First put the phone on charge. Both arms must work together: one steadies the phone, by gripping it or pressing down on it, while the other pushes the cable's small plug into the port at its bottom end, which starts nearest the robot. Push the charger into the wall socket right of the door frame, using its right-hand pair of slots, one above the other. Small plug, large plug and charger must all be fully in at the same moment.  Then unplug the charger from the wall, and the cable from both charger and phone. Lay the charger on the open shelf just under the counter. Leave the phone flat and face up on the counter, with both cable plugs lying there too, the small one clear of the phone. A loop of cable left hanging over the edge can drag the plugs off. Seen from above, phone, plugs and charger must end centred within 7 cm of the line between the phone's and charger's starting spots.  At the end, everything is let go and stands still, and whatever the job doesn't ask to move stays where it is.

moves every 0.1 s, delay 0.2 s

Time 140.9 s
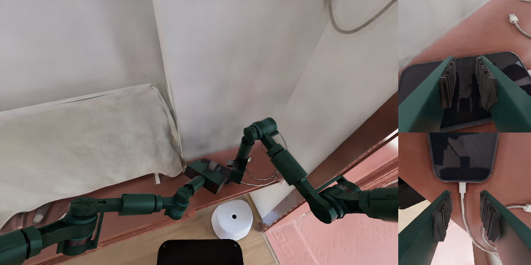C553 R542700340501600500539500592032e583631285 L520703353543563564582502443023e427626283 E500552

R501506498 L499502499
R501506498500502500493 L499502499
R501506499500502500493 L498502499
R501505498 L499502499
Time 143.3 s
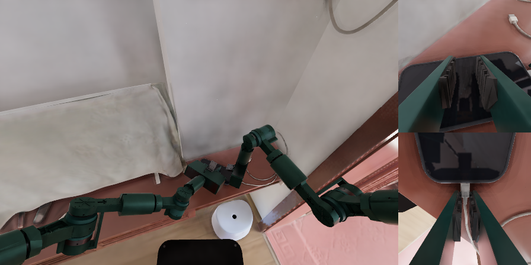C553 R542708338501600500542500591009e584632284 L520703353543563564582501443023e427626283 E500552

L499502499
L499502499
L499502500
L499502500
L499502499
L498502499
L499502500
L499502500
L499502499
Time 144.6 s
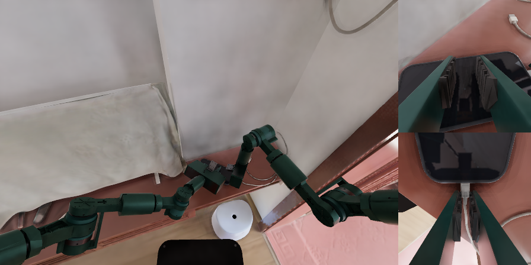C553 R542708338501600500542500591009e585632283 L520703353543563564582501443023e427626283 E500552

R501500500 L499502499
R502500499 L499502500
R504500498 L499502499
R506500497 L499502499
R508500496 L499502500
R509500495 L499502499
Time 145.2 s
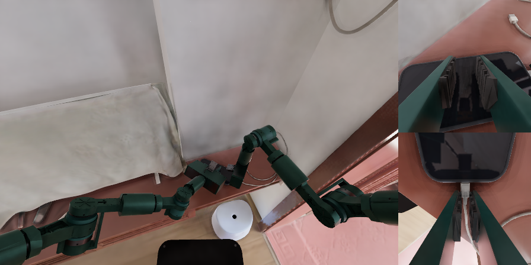C553 R543708338499600500542500591009e586633283 L520703353543563564582501443023e427626283 E500552

R510501496500501500491 L498502499
R509500498 L498502500
R508500501500505500491 L499502500
R507499505500510500491 L499502499
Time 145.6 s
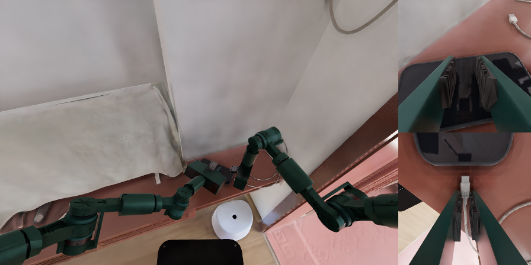C553 R547708336501600500543500590009e588634281 L521703352544563564582501443023e427626283 E500552

R507498508500513500491 L499502499
R506498511500516500491 L499502500
R505498512500517500491 L498502500
R504498511500515500491 L499502499
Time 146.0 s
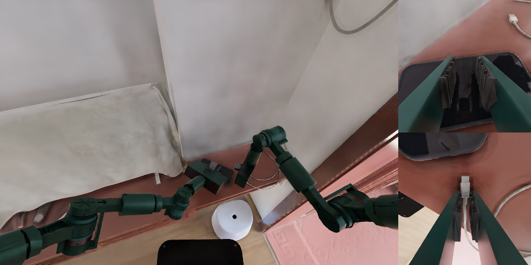C553 R551708339500600500563500578009e588634281 L521703352543563564582501443023e427626283 E500552

R502499507500509500491 L499502500
R501499508500507500491 L499502500
R500500509500510500491 L498502499
R500500508500508500491 L499502499
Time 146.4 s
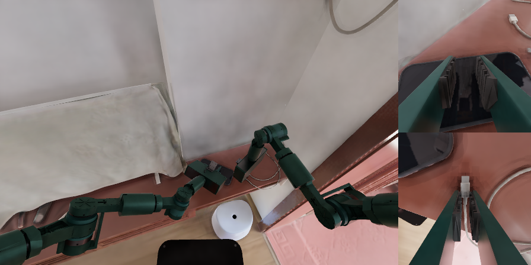C553 R552707342501600499573500568009e586633283 L521703352543563564582501443023e427626283 E500552

R499500507500506500491 L498502500
R498501507500506500491 L499502500
R498501507500506500491 L499502500
R499501506500505500491 L499502499
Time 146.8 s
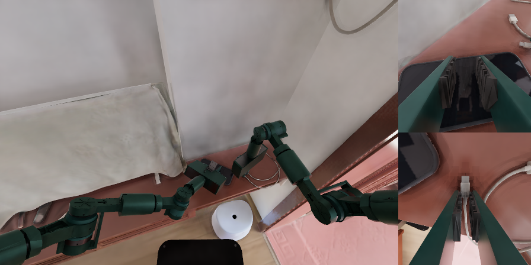C553 R551708346501600499581500559009e583631285 L521703352543563564582501443023e427626283 E500552

R499501505500504500491 L498502499
R499500505500504500491 L498502500
R498500505500504500491 L499502500
R499501504500503500491 L499502499
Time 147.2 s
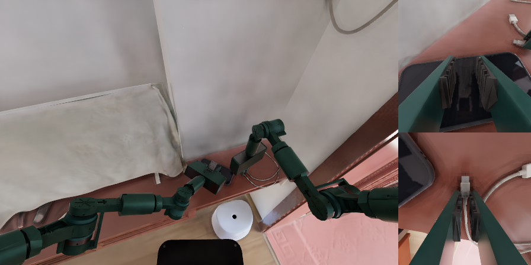C553 R551708348501600499585500552009e581630287 L520703352543563564582501443023e427626283 E500552

R499501504501503500491 L499502499
R499501504500503500491 L499502500
R499500504500503500491e503497507 L499502500
R499500505500503500491e504498506 L499502499
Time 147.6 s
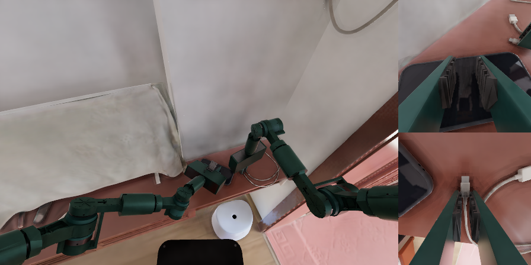C553 R550709349501600499587500548009e581629288 L520703352543563564582501443023e427626283 E500552

R499501504500503500491 L498502499
R499500504501503500491 L498502500
R499500504500503500491 L499502500
R500500503 L499502499
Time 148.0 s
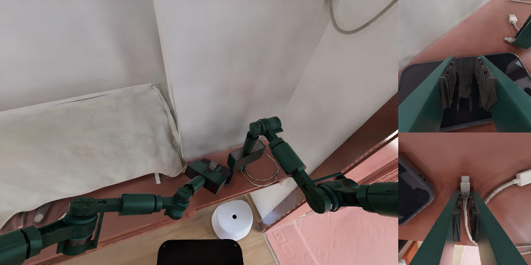C553 R549709351501600499590500544009e580627290 L520703352544563564582501443023e427626283 E500552

R500500503500502500491 L499502499
R499501503500503500491 L499502500
R500501502 L499502500
L499502499
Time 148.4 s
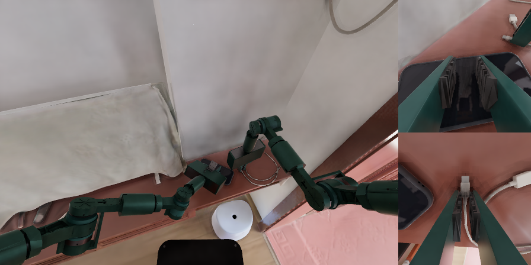C553 R549709353501600499592500540009e580626291 L520703352543563564582501443023e427626283 E500552

L498502499
L498502500
L499502500
L499502500
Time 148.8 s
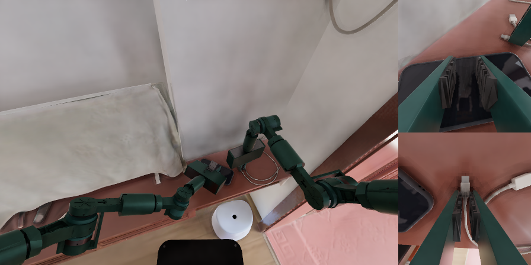C553 R549709353501600499592500540009e580626292 L520703352543563564582501443023e427626283 E500552

L499502499
L499502499
L499502500
L499502500
L499502499
L498502499
L498502500
L499502500
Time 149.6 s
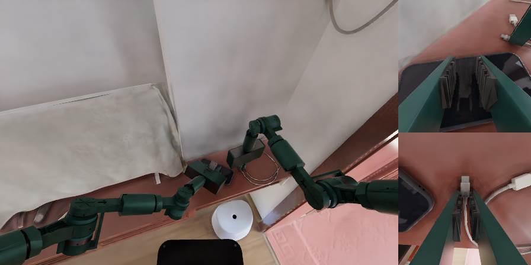C553 R549709353501600499592500540009e580626292 L520703352543563564582501443023e427626283 E500552

L499502499
R500500500500500500514 L499502499
R500500500500500500510 L498502500
R500500500500500500505 L499502500
